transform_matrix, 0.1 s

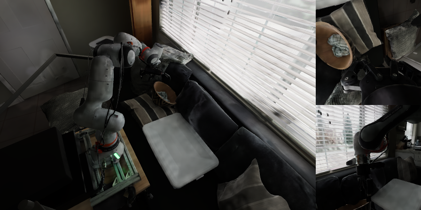R 459 472 432, -30 22 -93, -88 32 36, 66. Camera 38 -546 1257, 33 60 -73, 88 -48 0
matrix: -0.377 -0.876 -0.300 0.459 -0.922 0.323 0.215 0.472 -0.092 0.358 -0.929 0.432; gripper: 0.066

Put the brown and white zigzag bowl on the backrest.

matrix: -0.361 -0.886 -0.291 0.494 -0.932 0.329 0.154 0.473 -0.040 0.327 -0.944 0.416
